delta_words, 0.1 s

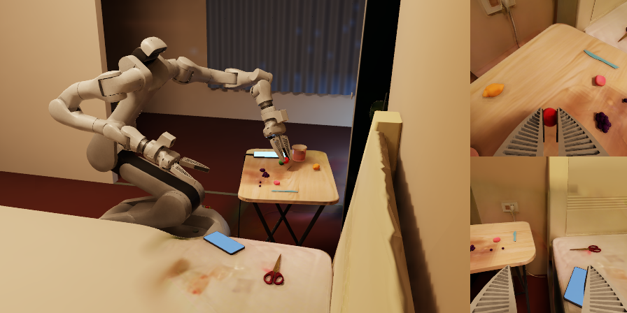R -136 669 1619, 88 36 -32, -34 -1 -94, 119. L 224 696 1886, 32 83 -46, -82 0 -58, 21. Camera 880, 0 34 94, 100 0 0

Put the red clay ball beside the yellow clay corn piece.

L right 57 up 5 away 33 ccw 6 close 10
